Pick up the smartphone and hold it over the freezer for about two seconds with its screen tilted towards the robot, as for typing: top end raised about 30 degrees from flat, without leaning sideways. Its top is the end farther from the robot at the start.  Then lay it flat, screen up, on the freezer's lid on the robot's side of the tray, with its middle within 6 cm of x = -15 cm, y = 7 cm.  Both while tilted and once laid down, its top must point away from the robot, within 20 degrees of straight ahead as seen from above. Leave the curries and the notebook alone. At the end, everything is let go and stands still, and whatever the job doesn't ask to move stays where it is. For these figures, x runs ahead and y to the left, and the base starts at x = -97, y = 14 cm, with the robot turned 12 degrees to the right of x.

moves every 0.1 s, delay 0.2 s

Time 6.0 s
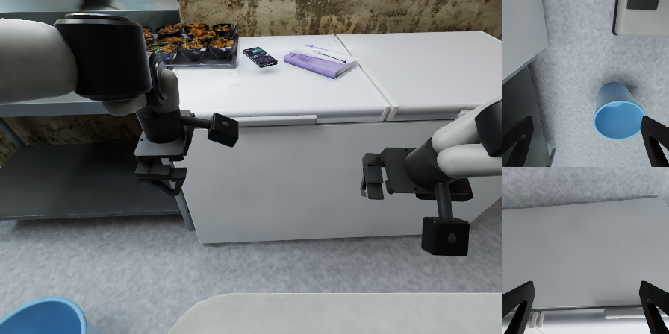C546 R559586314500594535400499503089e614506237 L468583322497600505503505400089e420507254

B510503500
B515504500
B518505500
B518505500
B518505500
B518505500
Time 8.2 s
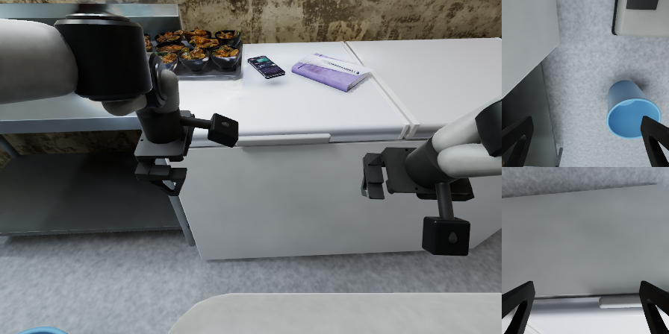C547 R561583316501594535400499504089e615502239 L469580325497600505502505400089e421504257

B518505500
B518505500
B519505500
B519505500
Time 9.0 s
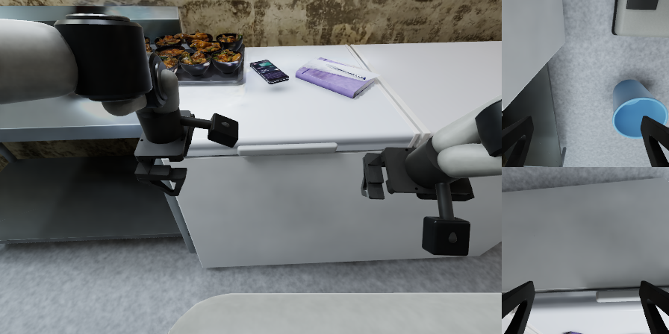C546 R556582319500594535400499503089e611502242 L465579327497600505503505400089e417503258

B518505500
B518505500
B518505500
B518505500
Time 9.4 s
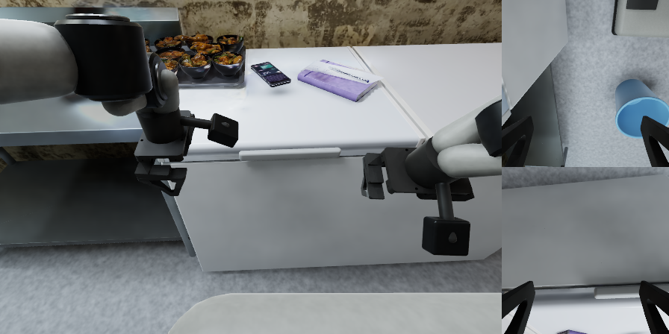C546 R557584320501594535400499504089e611503243 L465581328497600505503505400089e417505260

B519505500
B519505500
B519505500
B519505500
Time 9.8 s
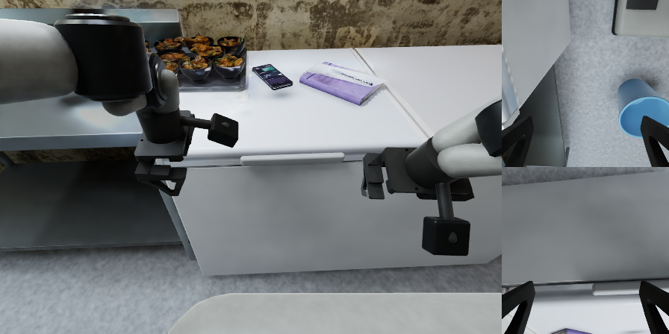C545 R561584316501594535400499503089e616504240 L469582325497600505503505400089e422505257

B518505500
B518505500
B518506500
B518506500
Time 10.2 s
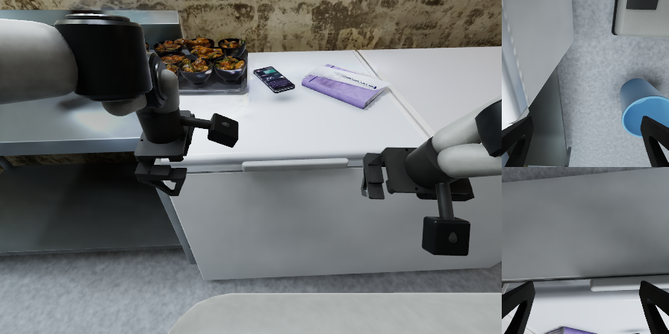C546 R559584317501594535400499504089e613504239 L467581326497600505503505400089e419505257

B518505500
B518505500
B518505500
B519505500
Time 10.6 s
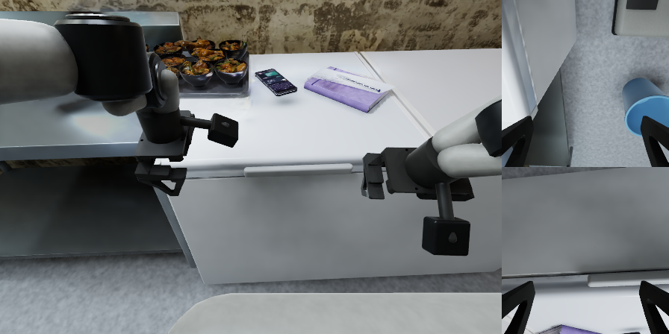C546 R559587314501594535400499504089e613507237 L468584323497600505503505400089e419508255

B519505500
B519505500
B519505500
B518505500
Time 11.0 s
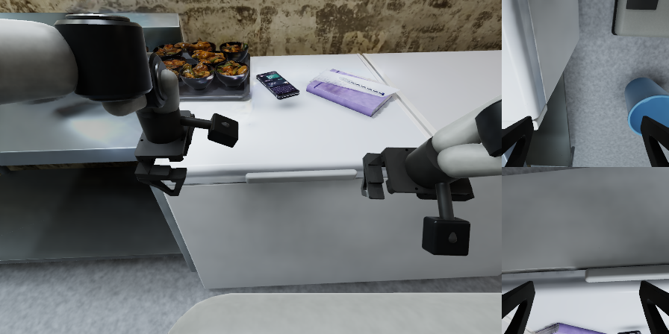C546 R559587313501594535400499504089e613507236 L468585323497600505502505400089e419508255

B518505500
B518505500
B518505500
B518505500
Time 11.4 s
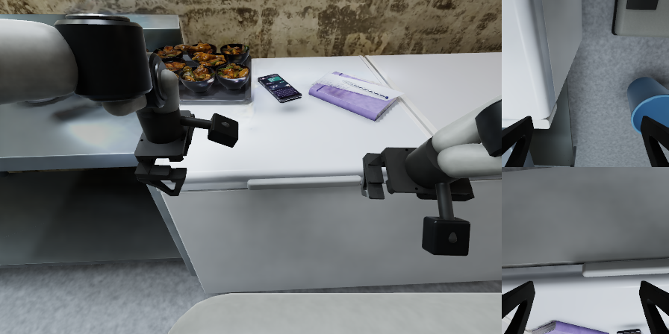C546 R558583315501594535400499504089e613503238 L467580324497600505503505400089e419504256

B518505500
B519505500
B519505500
B519505500
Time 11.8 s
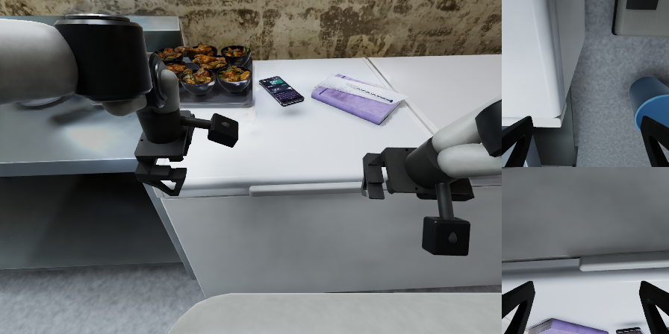C546 R556584319501594535400499504089e610503242 L465581328497600505502505400089e416505260

B519505500
B518505500
B518505500
B518505500
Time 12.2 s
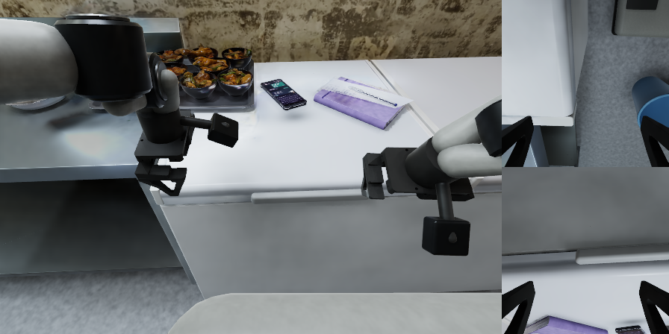C545 R559582314501594535400499503089e614502237 L467580323497600505503505400089e419503254

B518505500
B518505500
B518505500
B518505500
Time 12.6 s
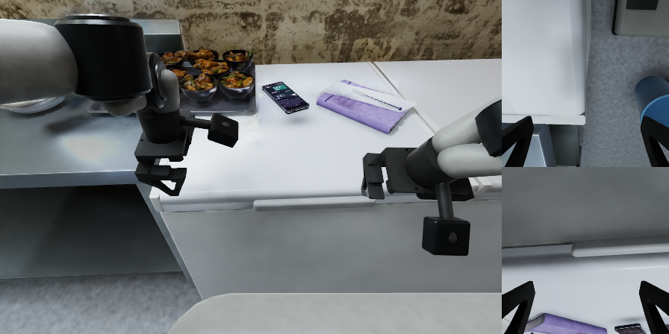C546 R560584317501594535400499503089e614504240 L468582325497600505503505400089e420505257

B519506500
B519506500
B519506500
B519505500
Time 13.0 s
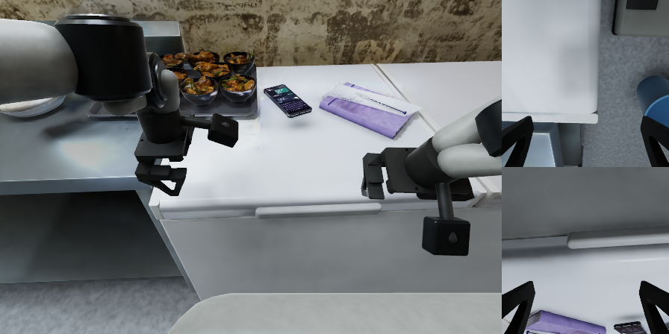C546 R556587315501594535400499504089e610507237 L465584324497600505502505400089e416508257

B518505500
B518505500
B518505500
B518505500
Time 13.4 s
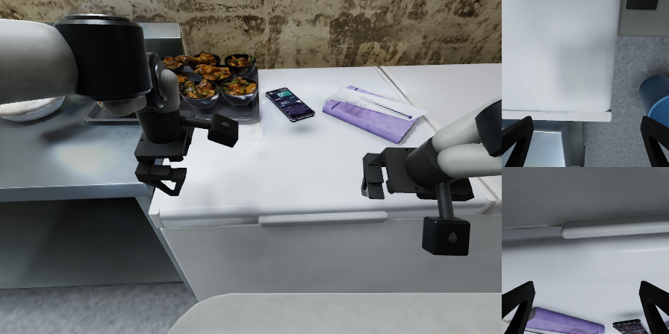C546 R560583316501594535400499505089e613503238 L469581327497600505501505400089e419504259

B518505500
B518505500
B518505500
B519505500
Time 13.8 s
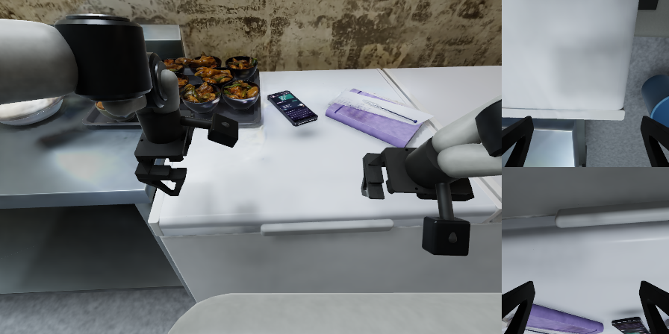C547 R563589316501594535400499505089e616509239 L471586326497600505502505400089e422510258

B519505500
B519505500
B514504500
B509503500
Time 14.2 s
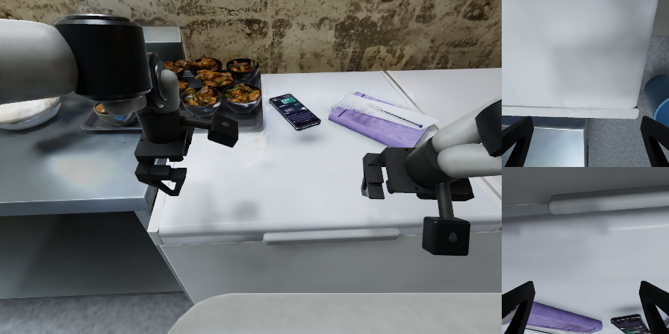C546 R559584315500594535400499503089e614503239 L467581323497600505504505400089e420505255

hold
hold
hold
hold
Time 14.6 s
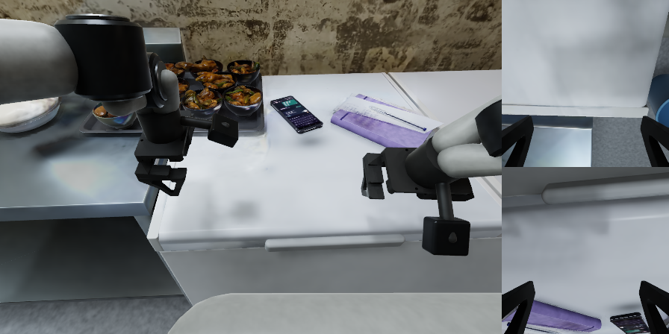C546 R556589314500594535400499502089e611509238 L464586322497600505504505400089e417510253

R498498509500499500500
R495496517500498500500
R490492534501494500500
R485492545500491500500
R483492553500488500500
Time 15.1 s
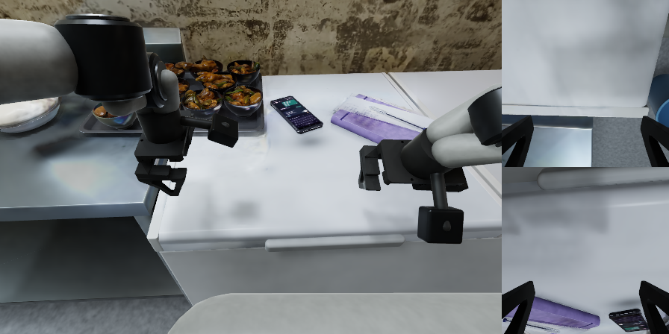C546 R555588319500594535400499500089e611510243 L464586321497600505504505400089e417510253

R479493552500485501500e490513556
R478494552500485502500e486516554
R478492554501484501500
R477492557502485502500
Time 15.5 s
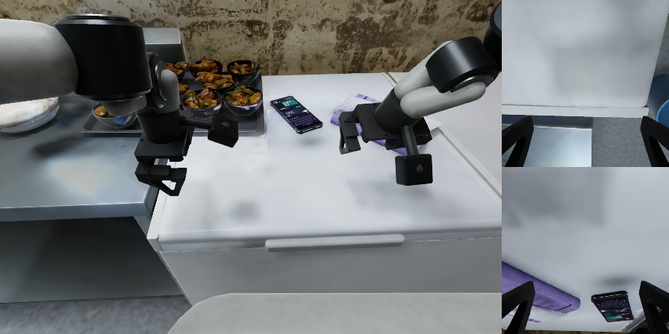C546 R550585340495594534401500484089e609516264 L464586321497600505504505400089e417510253

R477500553500485502500
R476504553499487502500
R474505555500488502500
R475512547499492502500
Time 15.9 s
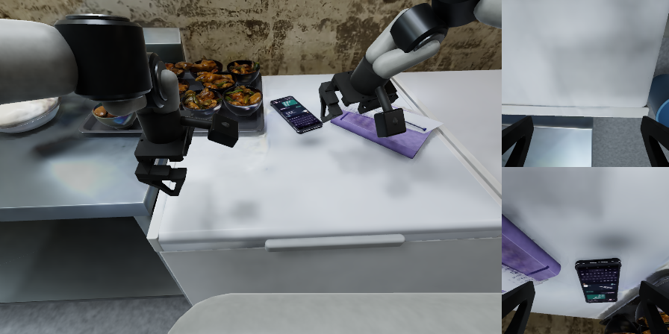C546 R544582361489593535406501467089e601523282 L464586321497600505504505400089e417510253

R475520538498496502500
R481521523498498501500
R485517511
R492508503e493497502
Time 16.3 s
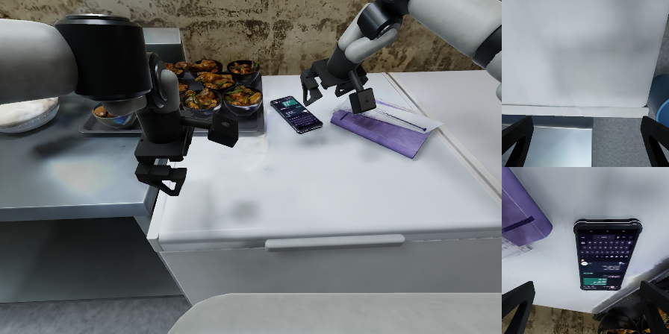C546 R537586383485593535409502457089e584537300 L464586321497600505504505400089e417510253

R499502502e499493499
R501498501
R501494503
R502496503
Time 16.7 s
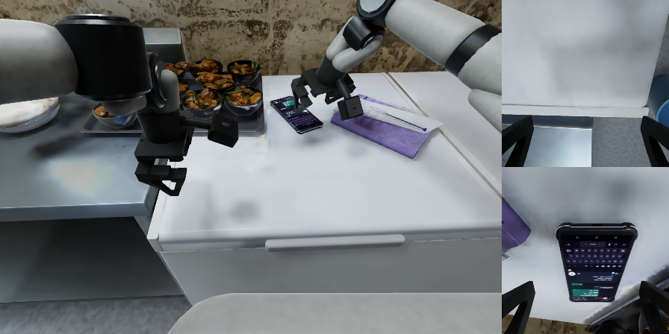C546 R534591384485594532410500456089e579539302 L464586321497600505504505400089e417510253

R501496502
R501497502
R500498501
hold
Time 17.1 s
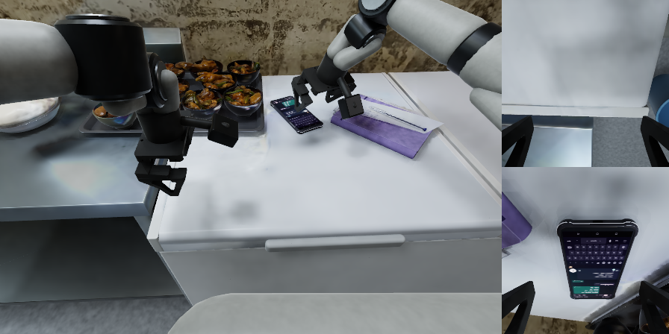C546 R534590384484593532410500456089e579538302 L464586321497600505504505400089e417510253

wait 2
R496503504
R491506508
R486514510500499501500
R481520510e480501507
R487525507e483500505
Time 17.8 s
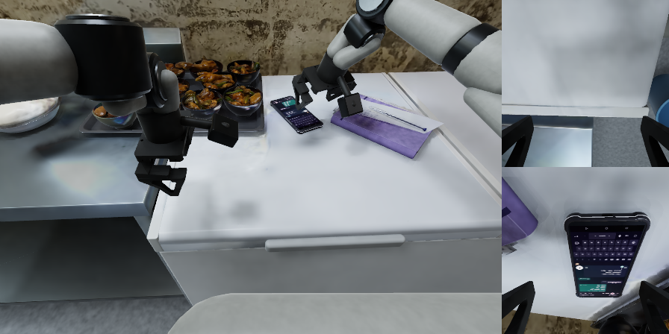C546 R534591387485593534410501457089e577539303 L464586321497600505504505400089e417510253

R493524504
R494515503
R495516500
R498514498
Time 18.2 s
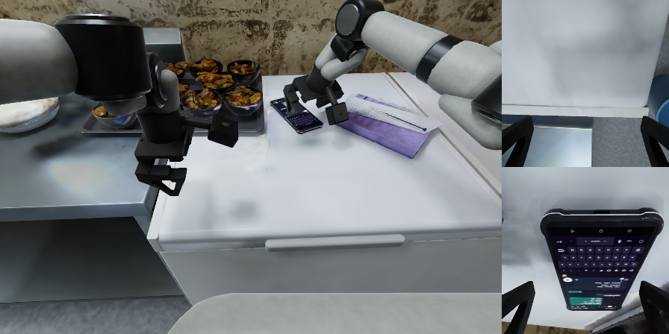C546 R530598391484593534410500456089e571540305 L464586321497600505504505400089e417510253

R498512497
R498508497e498496500
R498507497e498495500
R500506496499499499471
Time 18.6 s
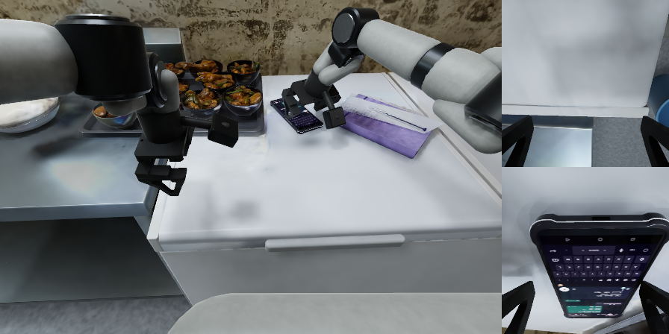C546 R529601392483592534410500456089e571541305 L464586321497600505504505400089e417510253

R500507496498500500471
R500507497499500499485
R501507497
R502506497
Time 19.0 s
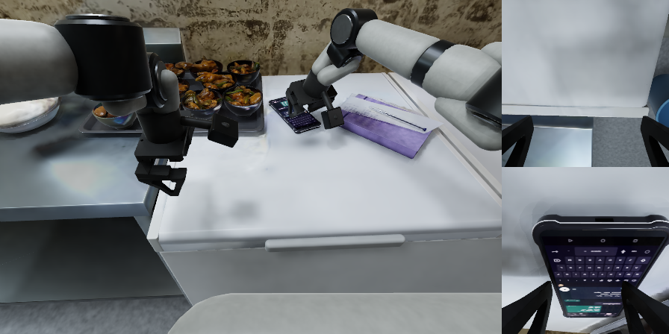C546 R528601391482592534410499456058e570540305 L464586321497600505504505400089e417510253

R501506497
R500507497
R500506497
R501506497
R501506497
R500506497
R500506497
R500506497
R501506497
R500502497
R500498496
R497497496498500499531
R495495496497500498531
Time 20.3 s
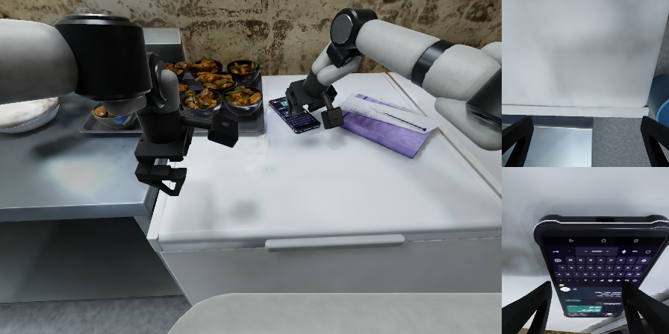C546 R528601391482592535410499456059e570540305 L464586321497600505504505400089e417510253

R495496496498500498518
R491496497
R495497498
R498497499
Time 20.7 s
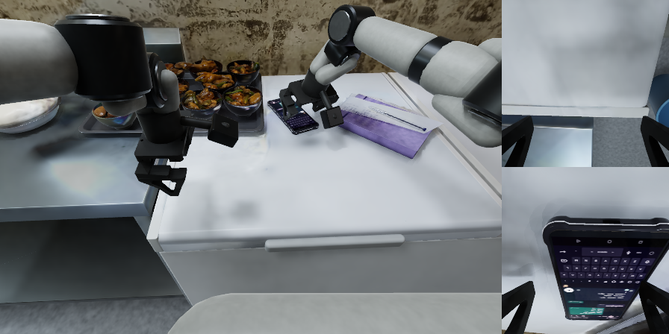C546 R528601390485593532410500457089e569539305 L464586321497600505504505400089e417510253

R498497499e498494500
R499498499
R499497500
R498497500
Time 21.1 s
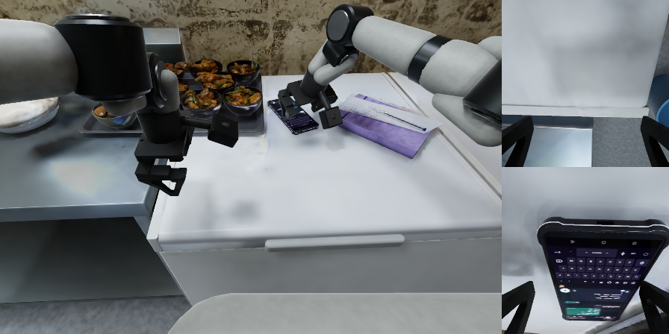C546 R528601390486594532410501456089e569538305 L464586321497600505504505400089e417510253

R498498500
R499498500
R499498500
R499498500
R499498501
hold
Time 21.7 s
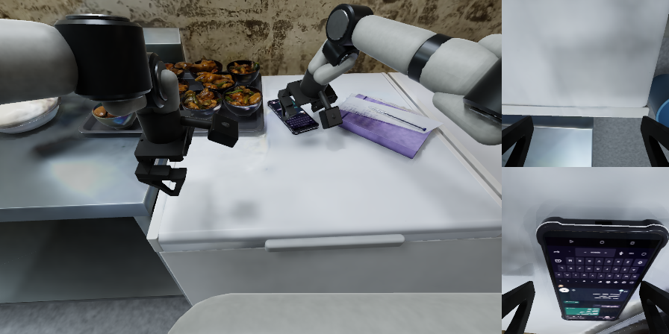C546 R527601389485594532410501456089e568538305 L464586321497600505504505400089e417510253

hold
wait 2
R498499500501501501500
R496499500501502501500
R496501500501503501500
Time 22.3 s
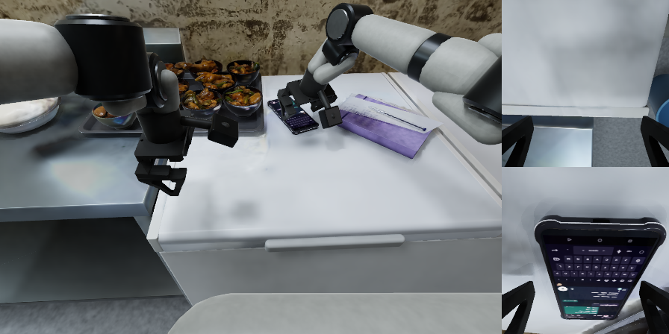C546 R527600389484593532410500456089e568538305 L464586321497600505504505400089e417510253

R501502500
R502504499
R503507500
R503509500
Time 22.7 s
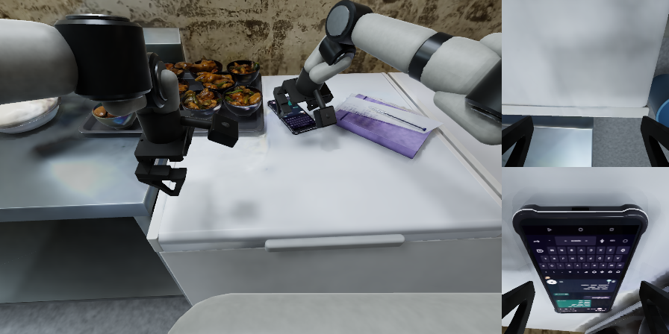C546 R524599390483593534409499458089e569538305 L464586321497600505504505400089e417510253

R503507499
R503507499
R502507499
R502508499
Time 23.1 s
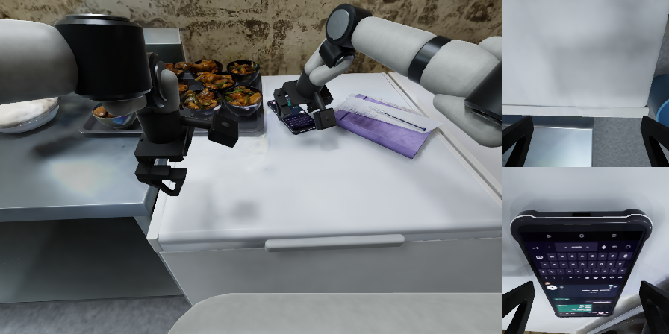C546 R524601390483593534409498459089e569538305 L464586321497600505504505400089e417510253

R503507499
R503506499
R502505498500500499471
R502505498500500499471
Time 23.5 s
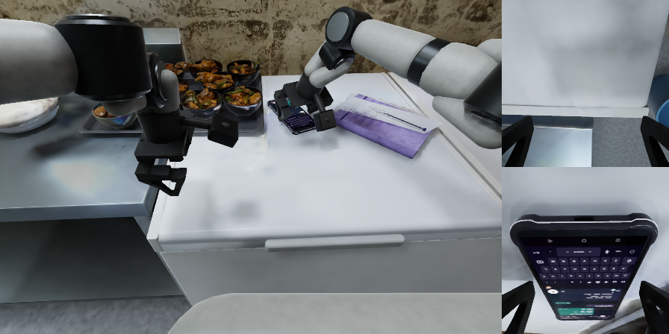C546 R525602390483593534409499459089e569539305 L464586321497600505504505400089e417510253

R502504499500500499484
R502504499500500499486
R502504499500500499486
R502504499499500499486
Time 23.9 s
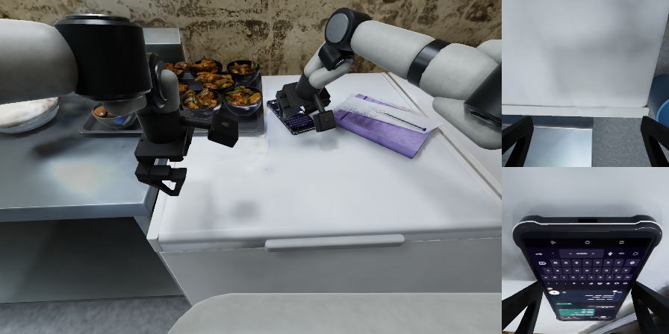C546 R524602390483592534409499459075e569539305 L464586321497600505504505400089e417510253

R502504499
R500500500500500500490
R500500500
hold
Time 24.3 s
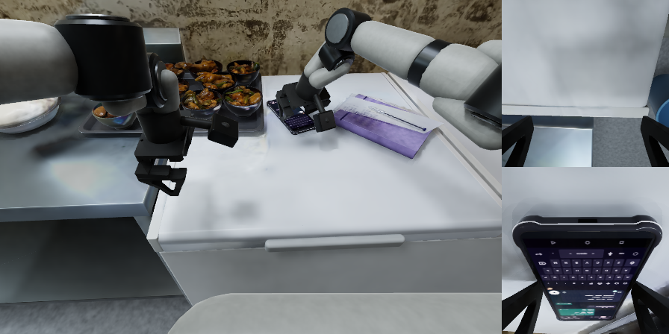C546 R524602390483592534409499458075e569539305 L464586321497600505504505400089e417510253

hold
R500501500500500500516
R500501500500500500516
R500500499500500500513
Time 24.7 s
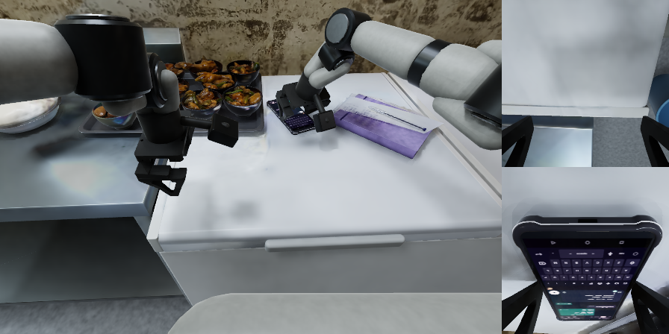C546 R524602390483592534409499459076e569539305 L464586321497600505504505400089e417510253

R499497501
R498495501
R499496501
R500497501
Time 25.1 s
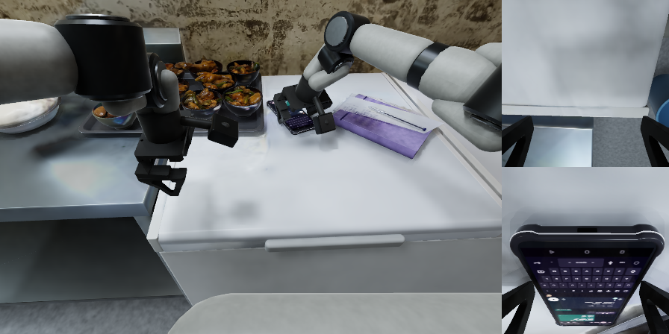C546 R524603389484593534409499459089e569540305 L464586321497600505504505400089e417510253

R499499500499500500500
R500501499499500499500
R500502499
R499501499
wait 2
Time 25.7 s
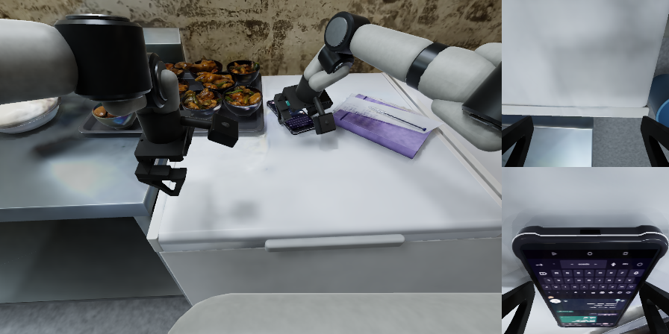C546 R525604390484593534409499459089e569540305 L464586321497600505504505400089e417510253

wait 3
R500500500500500500471
R500500500500500500471
R500500500500500499484
R500500500500500500486
R499500500500500500486
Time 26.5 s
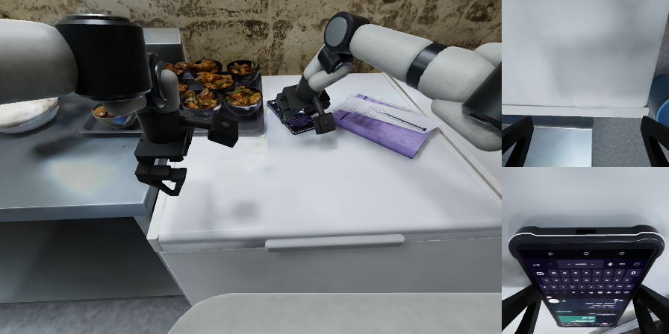C546 R525604390484593534409499459075e569540305 L464586321497600505504505400089e417510253

R500499500500500500486
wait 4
R502496499
R505493498
R506483495
R509473494
R508465493508504501490
R507464492514507503490
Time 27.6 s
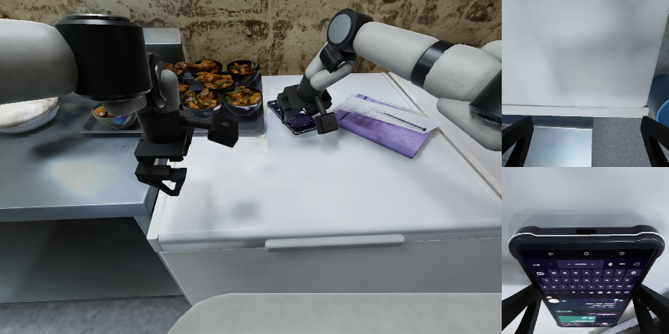C546 R525603388484593533409498459075e571539305 L464586321497600505504505400089e417510253

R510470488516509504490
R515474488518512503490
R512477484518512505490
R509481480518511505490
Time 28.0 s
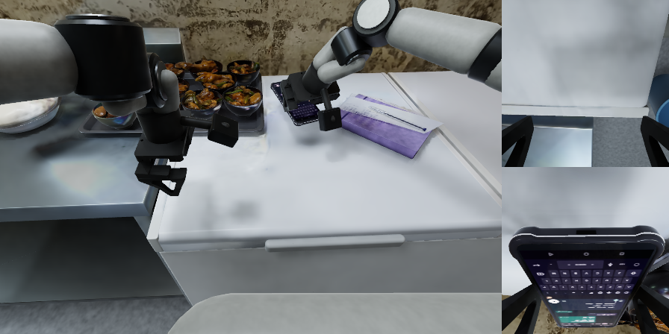C546 R526589383483584551406501467075e587534296 L464586321497600505504505400089e417510253

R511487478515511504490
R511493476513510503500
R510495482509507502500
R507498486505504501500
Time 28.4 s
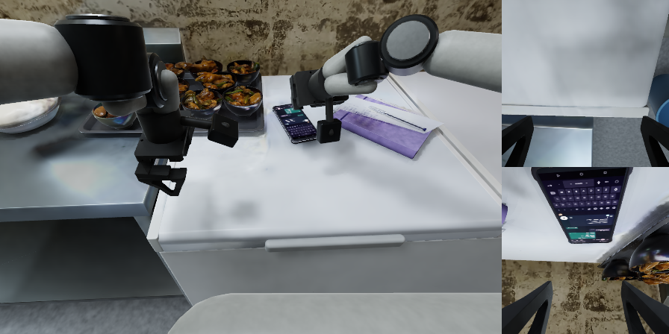C546 R527580375486567573402500481058e601532285 L464586321497600505504505400089e417510253

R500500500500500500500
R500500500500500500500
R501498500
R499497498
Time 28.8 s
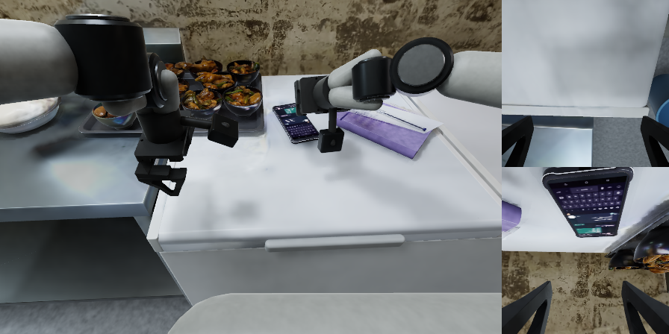C546 R529580372489563577401500485059e605531280 L464586321497600505504505400089e417510253

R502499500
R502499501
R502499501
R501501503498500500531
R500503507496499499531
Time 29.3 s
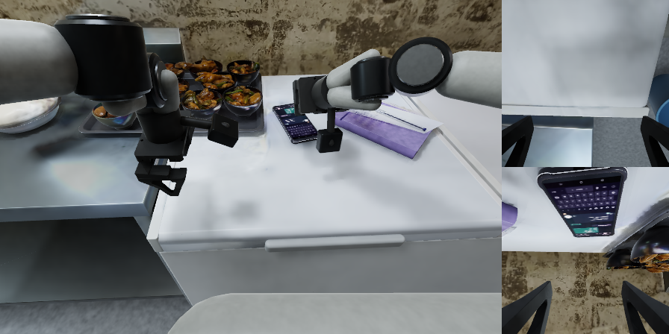C546 R528579371488562577401500484059e604531281 L464586321497600505504505400089e417510253

R499507512490498498518
R492507513486496498500
R491505515484495498500
R489506513482494497500
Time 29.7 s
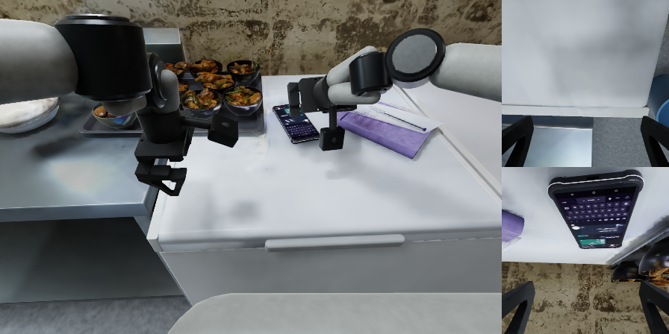C546 R530583375490570570401501484089e601532284 L464586321497600505504505400089e417510253

R489508511482494497500
R487507510482494498500
R487508509484494499500
R488509508486495499500
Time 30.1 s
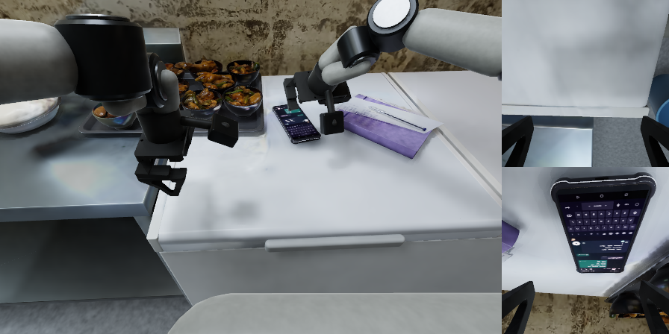C546 R529588380491587549402502478089e590532294 L464586321497600505504505400089e417510253

R488512506491496499500
R489513506496497500500
R491510503
R496511500
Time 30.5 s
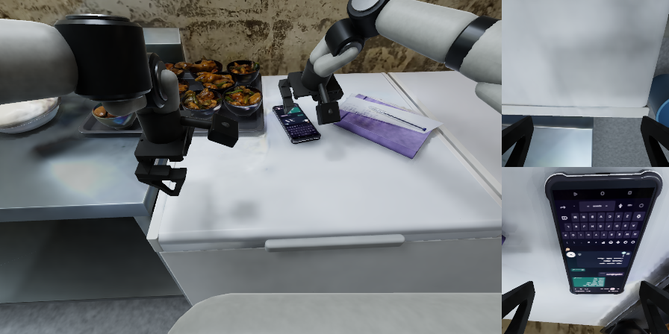C546 R527593384492594534403501474089e577534302 L464586321497600505504505400089e417510253

R498506499
R498501499
R497499499
R497499499
